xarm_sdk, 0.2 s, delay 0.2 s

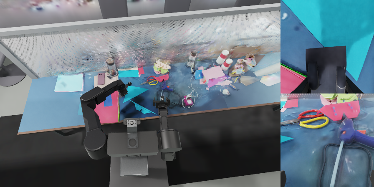R 450 -232 83, 94 -1 -35, 0 -100 1, 99. L 529 112 56, -1 -2 -100, -82 -57 2, 38. Camera -165 -48 1314, 48 0 -88, -4 -100 -2
right.set_servo_cartesian([450.3, -232.1, 83.3, 178.5, -69.5, 1.2])
right.set_gripper_position(846)
left.set_servo_cartesian([528.8, 111.9, 55.6, 178.9, -0.3, -55.1])
left.set_gripper_position(324)

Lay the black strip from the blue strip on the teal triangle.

right.set_gripper_position(844)
left.set_servo_cartesian([543.0, 81.7, 39.4, 180.0, 0.2, -59.9])
left.set_gripper_position(299)
